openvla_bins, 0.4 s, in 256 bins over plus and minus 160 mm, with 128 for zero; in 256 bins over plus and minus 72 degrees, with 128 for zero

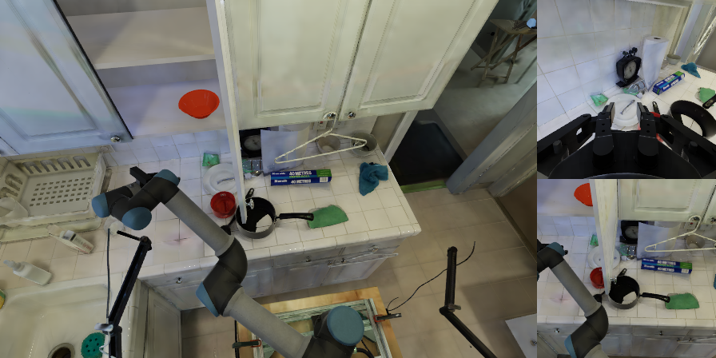R -386 -4 1147, 55 -32 77, 80 47 -37, 35. Camera 1245, 0 -57 -82

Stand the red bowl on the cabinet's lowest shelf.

164 179 194 131 145 152 104
